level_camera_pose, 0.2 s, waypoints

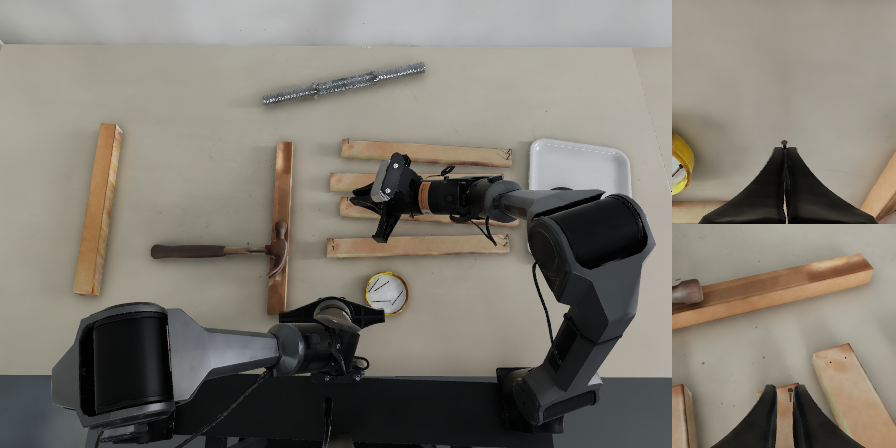R 42 784 338, -79 57 24, 31 2 95, 9. L -9 813 142, -4 93 37, -100 -2 -4, 1. Camera 851, 0 94 34, 100 0 0
R511696335421557524531502595009 L498703286496593537400498496001

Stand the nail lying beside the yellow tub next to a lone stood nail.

R511696335422558525532502595009 L498703285497593537400498496000
